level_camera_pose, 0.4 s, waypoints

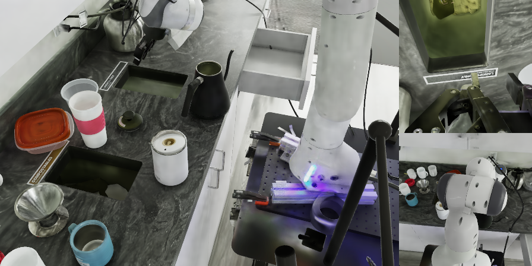R -199 708 1066, -46 89 7, -32 -9 -94, 40. Camera 830, 0 70 71, 100 0 0
R450677517454589507468491406040

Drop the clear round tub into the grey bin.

R417678503443582510471492405040
